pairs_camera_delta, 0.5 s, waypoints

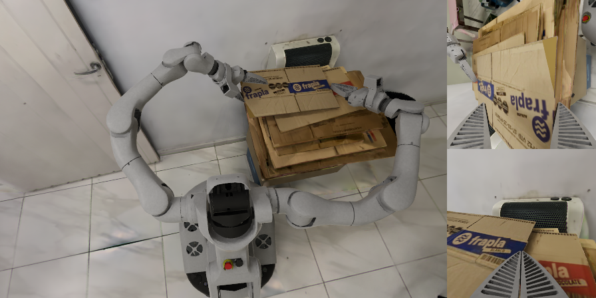R 511 -292 1102, -49 -49 72, 86 -39 32, 0. L 136 -254 1044, 72 19 67, -67 44 60, 120. Camera 1735, -1 -46 -89

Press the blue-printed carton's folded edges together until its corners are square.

R: position x=-12 y=+6 z=+4 rotation rx=-0.9 ry=-1.1 rz=-0.8 | L: position x=+8 y=-2 z=-10 rotation rx=-0.2 ry=+1.2 rz=-0.3
